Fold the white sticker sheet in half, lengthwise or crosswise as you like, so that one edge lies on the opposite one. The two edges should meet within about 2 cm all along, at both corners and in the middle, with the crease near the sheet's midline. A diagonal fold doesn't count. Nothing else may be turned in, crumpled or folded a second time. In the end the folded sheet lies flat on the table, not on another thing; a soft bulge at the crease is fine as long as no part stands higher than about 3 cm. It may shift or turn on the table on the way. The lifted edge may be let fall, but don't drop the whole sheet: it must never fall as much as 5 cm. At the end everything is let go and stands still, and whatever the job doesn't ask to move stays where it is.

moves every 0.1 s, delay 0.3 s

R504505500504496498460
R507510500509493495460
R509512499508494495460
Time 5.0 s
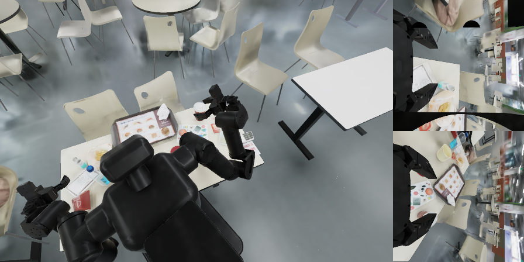C557 R500700418428559536546501589108e550712332 L311738329462558572589502546108e401731248

R509512499508493495460e506493472
R510512499509492494460e511488471
R512514498507494494465
R509514499507494494477
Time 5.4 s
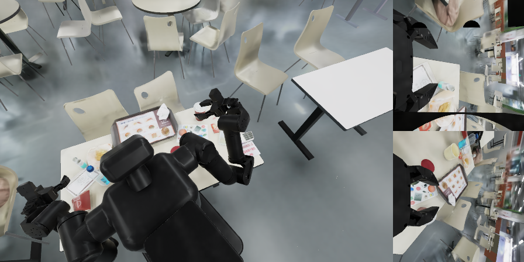C557 R501703418428559536535485593062e548713325 L311738329462558572589502546108e401731248

R508514499508493493490e511486481
R507513499507493494500e516481482
R509515497505492493500
R508515498506492492500
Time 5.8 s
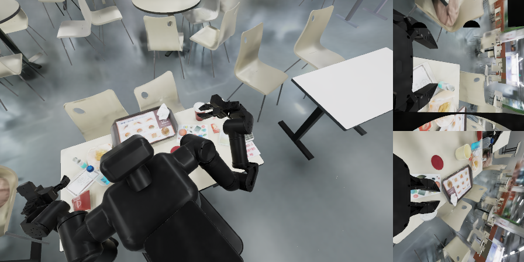C557 R505707418430561537523470593028e551710317 L311738329462558572589502546108e401731248

R507513499506493493500e511486492
R506513499506492493500e514483492
R508516498507491492500
R507514499506492493500
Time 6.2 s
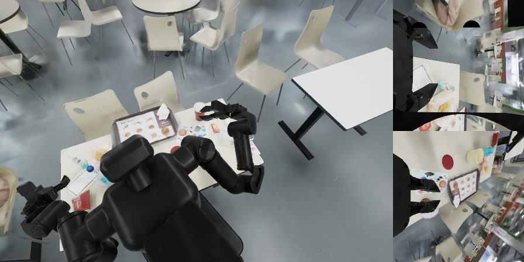C557 R508712417432564536509459591028e555705313 L311738329462558572589502546108e401731248

R506513500505493493500e511487499
R506514499506491491500e513484500
R506515498505492491500
R505514499505492492500
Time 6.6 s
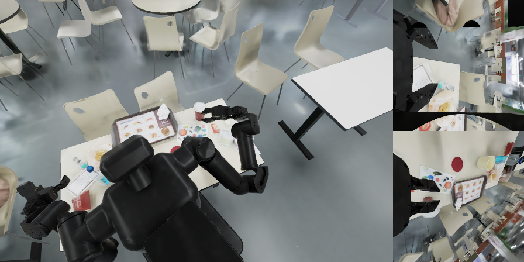C557 R510717417435568535494450586028e558701312 L311738329462558572589502546108e401731248

R505513500506491491500
R505512500505492492500e509490506
R504513500504492492500e510489507
R505515499504490490500
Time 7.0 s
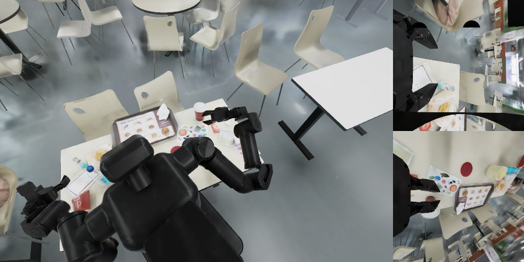C557 R513723417440573533476445580028e562697313 L311738329462558572589502546108e401731248

R504513499504491492500
R504513500504492492500
R504514500504491491500
R502512500503491492500
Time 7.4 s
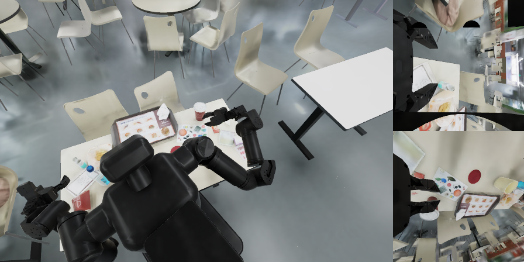C557 R514728417445578530459444572028e564694316 L311738329462558572589502546108e401731248

R503512500502491491500
R503514500503490490500
R503512500503491492500
R502512499502491492500
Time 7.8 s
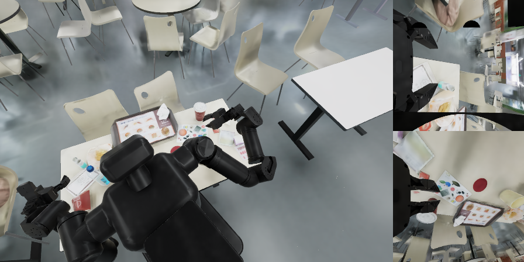C557 R516733417452583528444446563027e566693320 L311738329462558572589502546108e401731248

R503514500502490490500
R502512500501490491500
R502512499501490491500
R503514499501489490500
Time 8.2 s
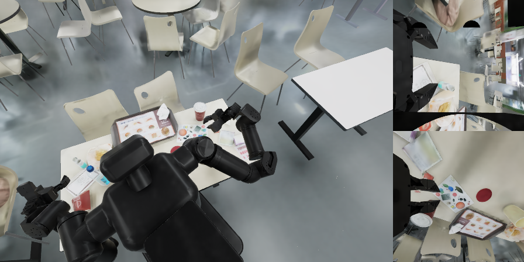C557 R517738417460588525429453552027e568691325 L311738329462558572589502546108e401731248

R502513499500491492500
R502513500500491491500
R502514499500490490500
R501512499499490492500
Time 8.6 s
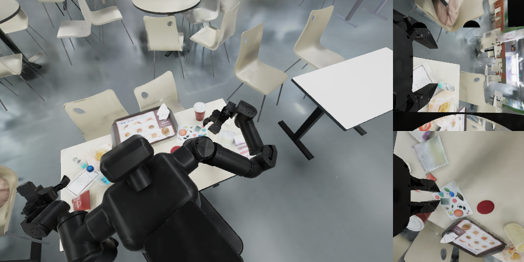C557 R518743417468592521417462540027e569689331 L311738329462558572589502546108e401731248

R501511499499491492500
R502511500499492492500
R501511499499492493500
R501509499499493494500
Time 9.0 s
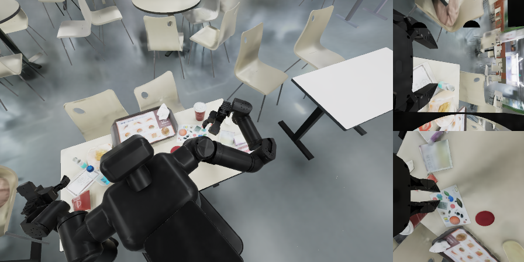C557 R519748417477596517408473529027e570687337 L311738329462558572589502546108e401731248

R501508499499494494500
R501508500499494494500
R501507500498495495500
R501506500498495496500
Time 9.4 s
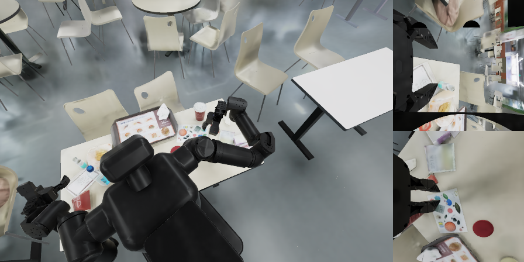C557 R519752417484598514404482520027e570685343 L311738329462558572589502546108e401731248

R500506500499496496500
R501506499499496496500
R500504499499497497500
R500503500500497497500
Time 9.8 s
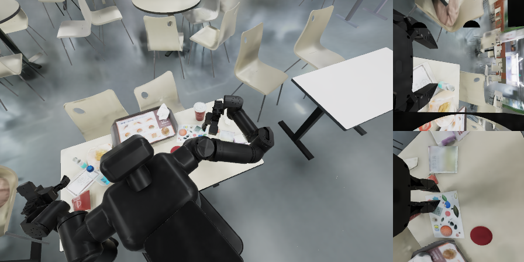C557 R520754417490599511402488513027e570683347 L311738329462558572589502546108e401731248

R501504500499497497500
R500503500499497498500
R500503501499498498500
R500503500499498498500
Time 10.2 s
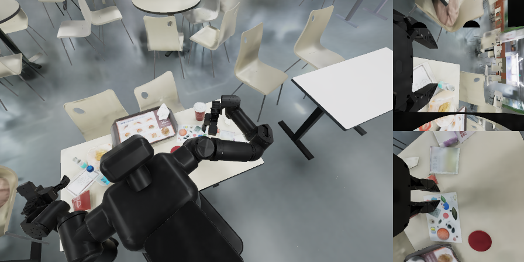C557 R520756416493599509401492509027e570682350 L311738329462558572589502546108e401731248

R500502501500498498500
R501502501500498498500
R500503500499498498500
R500503500499498498500
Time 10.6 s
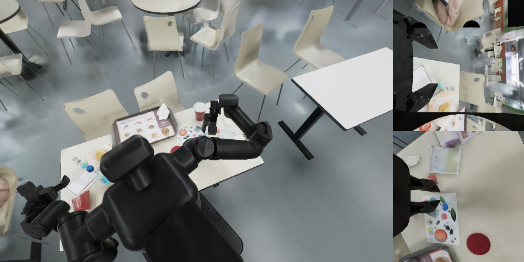C557 R520757416495600508400495506027e570681352 L311738329462558572589502546108e401731248

R500502500500498498500
R501502501500498498500
R500502500499498498500
R500503500499498498500
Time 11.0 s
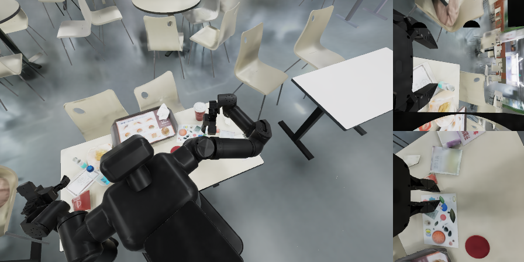C557 R520758416498600507400497504027e570681354 L311738329462558572589502546108e401731248

R500503500499498498500
hold
hold
hold
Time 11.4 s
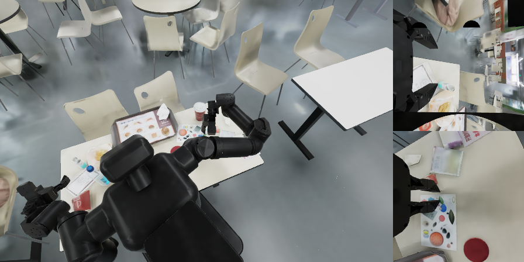C557 R520759416500600506400500501027e569680356 L311738329462558572589502546108e401731248

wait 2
R500501501
R501501502
R501501502
R500502502
R500502502
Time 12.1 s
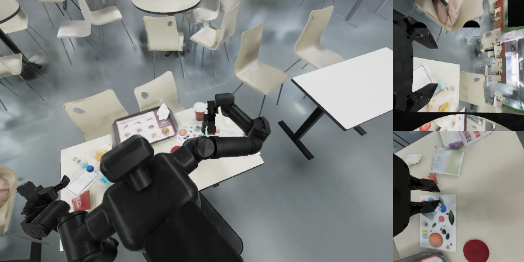C557 R520759417501600506400501501027e569680357 L311738329462558572589502546108e401731248

R500502502501499501500
hold
R499501500
R499502501
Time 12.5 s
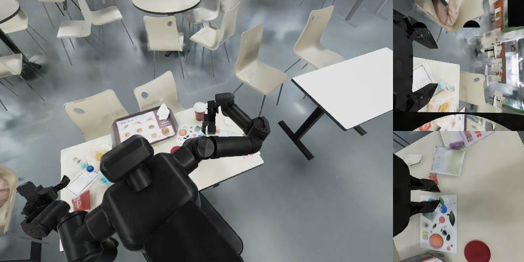C557 R520760417501600506400501500027e569680357 L311738329462558572589502546108e401731248

R500503501
R500503500
R500502500
R500502500
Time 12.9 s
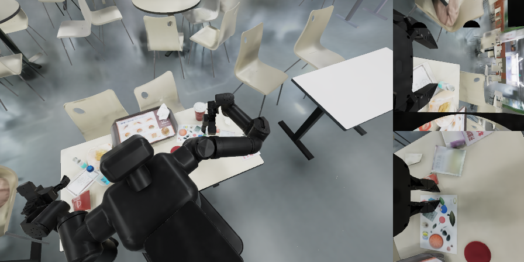C557 R520761418500600507400500500027e569680357 L311738329462558572589502546108e401731248

R500502501
R499503500
R499503500
R499503500
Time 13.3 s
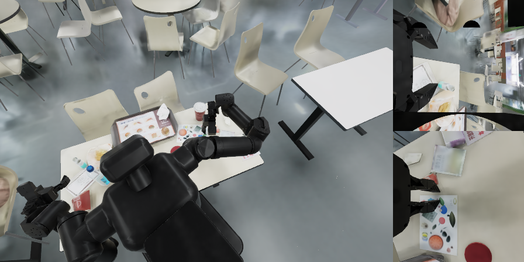C557 R521762418500600507400500500027e569680357 L311738329462558572589502546108e401731248

R500500500
R500500500
hold
hold
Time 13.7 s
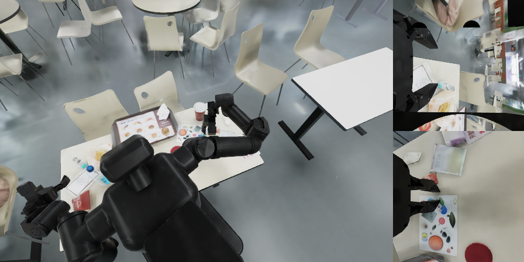C557 R520762418500600507400500500027e568680357 L311738329462558572589502546108e401731248

R500498500500500500495
R500496500500500500495
R500497500500500500474
R500498500500500500476
R500499499500500500485
R500499500500500500493
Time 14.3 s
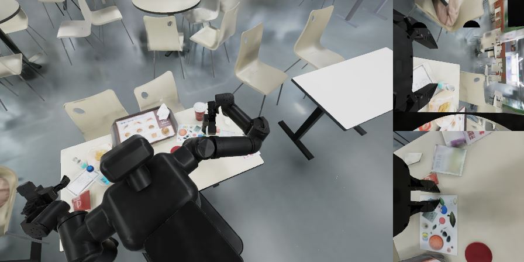C557 R520761418500600507400500500016e568680357 L311738329462558572589502546108e401731248

R500500500500500500493
R500500500500500500493
R499493500
R499487500
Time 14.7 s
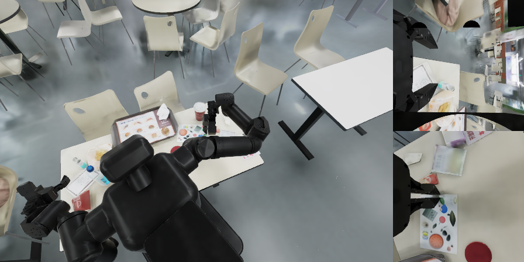C557 R520761418500600507400500500008e569680357 L311738329462558572589502546108e401731248

R496480501
R495476500
R496484501
R499495501
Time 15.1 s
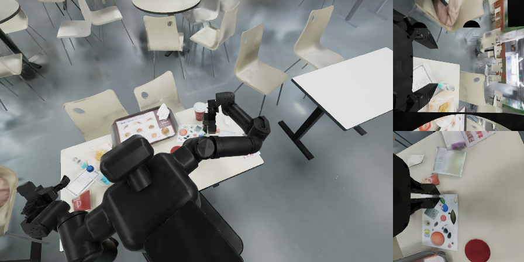C557 R520756418500600506400500500008e569679357 L311738329462558572589502546108e401731248

hold
hold
R490485499
R480469499
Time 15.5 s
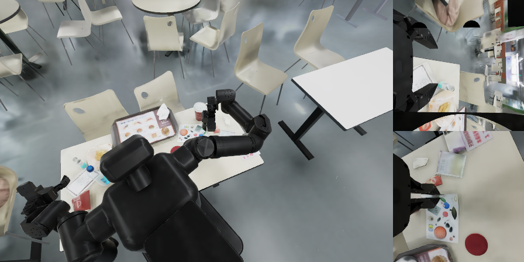C557 R519752418500600507400500500008e569677358 L311738329462558572589502546108e401731248

R467464500
R478480501e498491511 Le500500500
R473481500e496491515
R476487500
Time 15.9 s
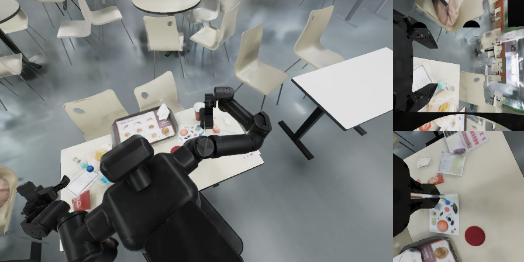C557 R512743418500600506400500501008e569675361 L311738329462558572589502546108e401731248

R479492500
R485497499
R484497499
R484497500
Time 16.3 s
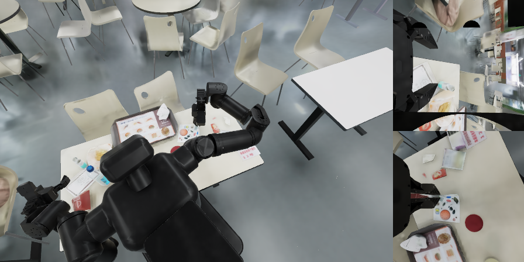C557 R503738418500600507400500500008e568672366 L311738329462558572589502546108e401731248

R484497500
R484497500
R487498500
R488500499
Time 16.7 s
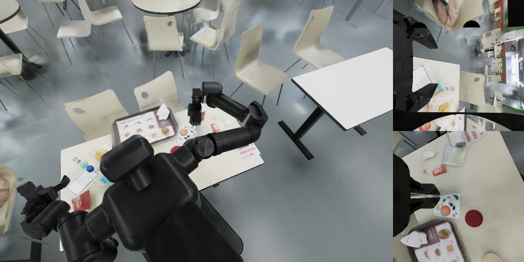C557 R497737418501600507400500500008e566670369 L311738329462558572589502546108e401731248

R486502499
R485504500
R485504500
R485504500
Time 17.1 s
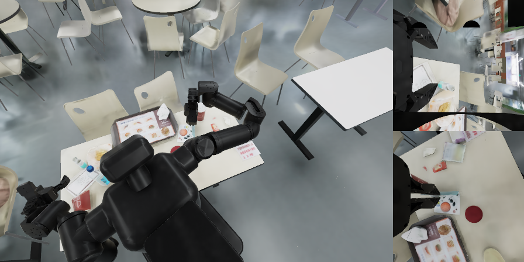C557 R492737418500600507400500500008e564668373 L311738329462558572589502546108e401731248

R485503500
R485503500
R488503500
R490505500
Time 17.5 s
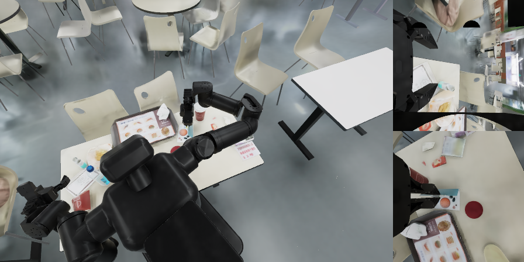C557 R486738418500600507400500500008e562666377 L311738329462558572589502546108e401731248

R489508500
R489510500
R490510499
R490510500
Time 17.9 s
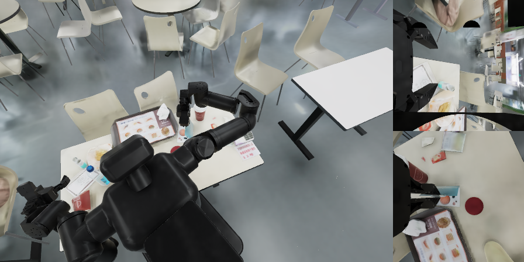C557 R481740418500600507400500500008e559663381 L311738329462558572589502546108e401731248

R489510500
R490511500
R493509500
R495510500
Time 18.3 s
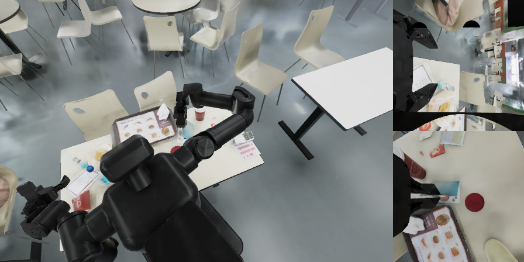C557 R476744418500600507400500500008e556660385 L311738329462558572589502546108e401731248

R494512500
R495514499
R495514500
R495515500
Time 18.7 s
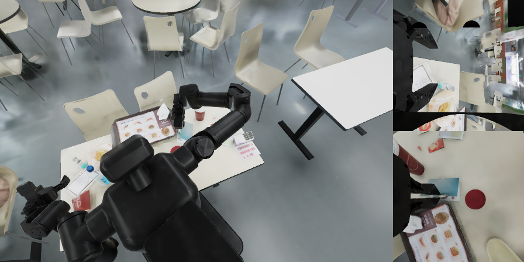C557 R473748418500600507400500500008e552657389 L311738329462558572589502546108e401731248

R495514500
R496513499
R498508500500500499515
R501503500500500499515
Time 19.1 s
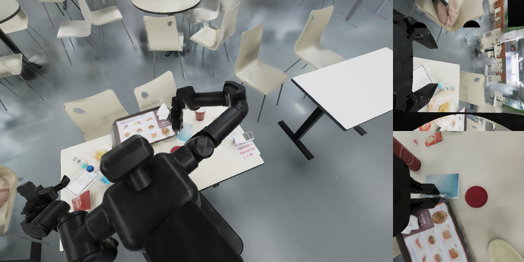C557 R470753418500600507400500500008e548655392 L311738329462558572589502546108e401731248

R501501500499500500512
R500500500499500500505
hold
hold
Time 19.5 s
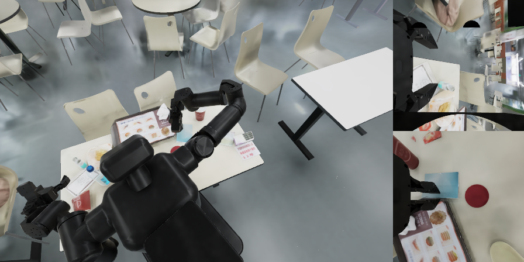C557 R470755418501600506400501500020e546654393 L311738329462558572589502546108e401731248

hold
hold
R500491500500500500509
R500482500500500500509
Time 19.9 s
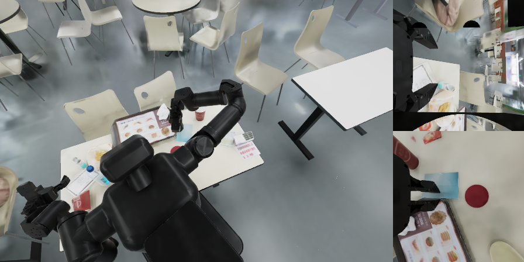C557 R470755418501600506400501500021e546654393 L311738329462558572589502546108e401731248

R498471501501500501517
R498465501501500501513
R497468501500500501509
R497474502
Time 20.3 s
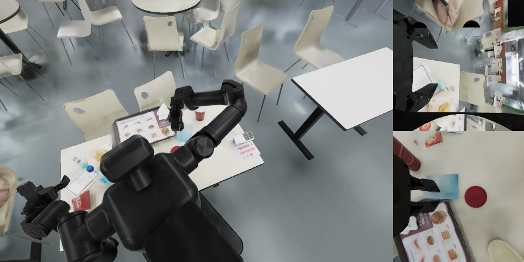C557 R471747418502600506400502500034e548655392 L311738329462558572589502546108e401731248

R498486501
R499495501
hold
hold
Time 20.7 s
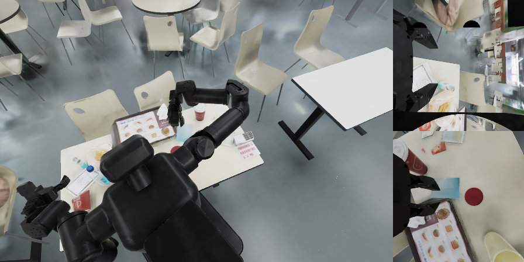C557 R470739418501600506400501500040e550655390 L311738329462558572589502546108e401731248

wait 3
R505503500500500501482
R510506500500500501482
R512508500499501500486
R513508500499501500495
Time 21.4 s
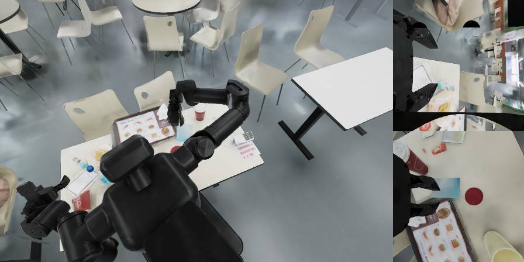C557 R471739418500600506400500499036e551656389 L311738329462558572589502546108e401731248

R514509500
R514509499
R512510499498500499500
R511512499
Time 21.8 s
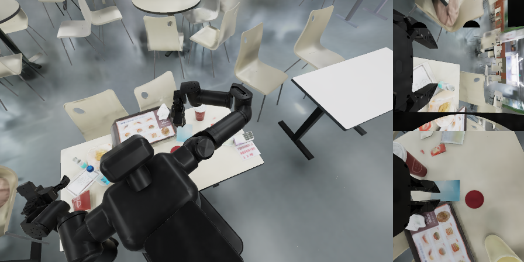C557 R475742418500600506400500500023e554659386 L311738329462558572589502546108e401731248

R510513500
R510512499
R510511499499500500500
R509510499
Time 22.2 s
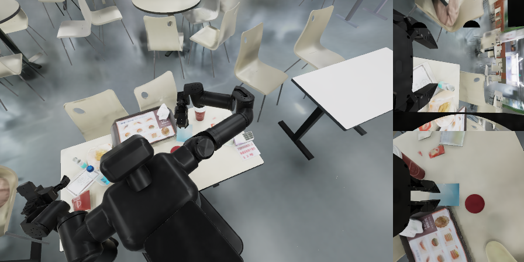C557 R480746418500600504400500500023e556661384 L311738329462558572589502546108e401731248

R508509499499501500500
R505509499
R503509499499500500500
R503509499
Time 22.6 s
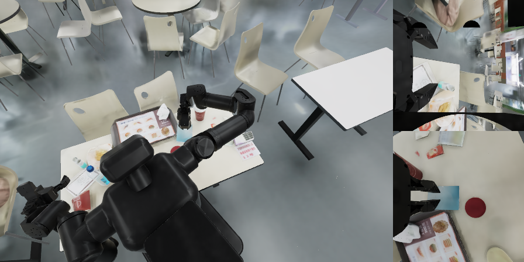C557 R483749418500600504400500500023e558662383 L311738329462558572589502546108e401731248

R503508499
R502507499
R502507499499500500500
R502506499
